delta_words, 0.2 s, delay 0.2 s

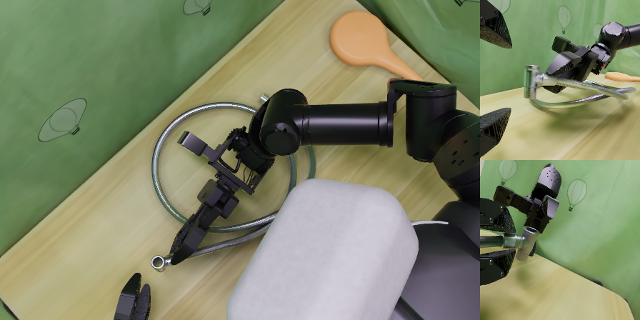R -125 1010 31, -59 11 -80, -25 92 31, 23. L -182 1002 -8, 20 24 95, 3 97 -25, 82. Camera 1118, 0 98 21, 100 0 0

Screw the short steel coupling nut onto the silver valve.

R left 1 down 8 near 5 tipaway 19 tipleft 6 close 23 L left 62 up 31 near 42 tipleft 1 open 1
